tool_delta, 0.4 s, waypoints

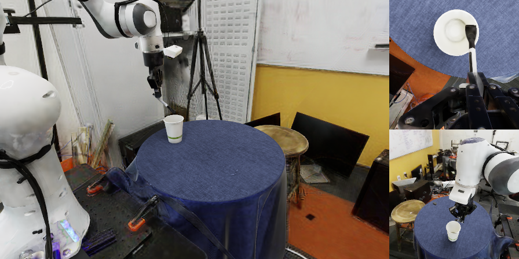R -157 248 828, 2 100 1, -13 2 -99, 9. Camera 475, -2 45 89, 100 3 0

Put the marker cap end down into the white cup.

R501478498498473496491
